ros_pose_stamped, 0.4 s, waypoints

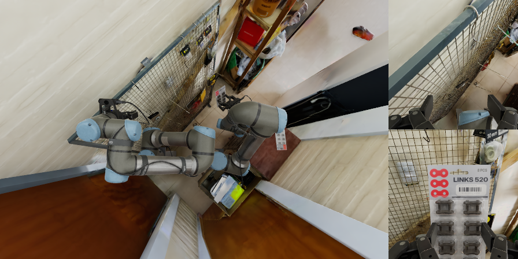R 474 -286 467, 71 56 -43, 61 -79 -2, 72. L 259 285 811, 47 0 -88, 0 -100 0, 88. Camera 64 -77 1578, 14 0 -99, 3 -100 0
right_pose: {position: {x: 0.4742, y: -0.2856, z: 0.4674}, orientation: {x: -0.802, y: -0.267, z: -0.503, w: 0.178}}
right_gripper: {position: 0.0720}
left_pose: {position: {x: 0.2590, y: 0.2852, z: 0.8111}, orientation: {x: -0.970, y: 0.000, z: -0.243, w: 0.001}}
left_gripper: {position: 0.0876}

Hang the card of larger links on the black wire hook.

right_pose: {position: {x: 0.5265, y: -0.1430, z: 0.5135}, orientation: {x: -0.752, y: -0.351, z: -0.496, w: 0.255}}
right_gripper: {position: 0.0448}
